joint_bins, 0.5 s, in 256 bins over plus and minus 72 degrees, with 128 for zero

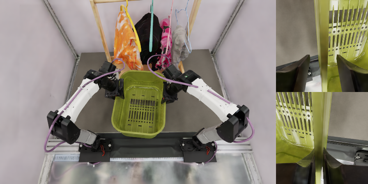R joints 38 81 78 -68 -5 46, 202 -102 199, 18 28 -94, -10 -95 -30, 10. L joints -25 81 77 -66 9 -21, 239 154 194, 23 -29 -93, -12 -96 27, 55. Camera -175 11 973, 49 3 -87, 0 -100 -4

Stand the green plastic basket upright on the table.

128 128 128 128 128 128 0 128 128 128 128 128 128 0
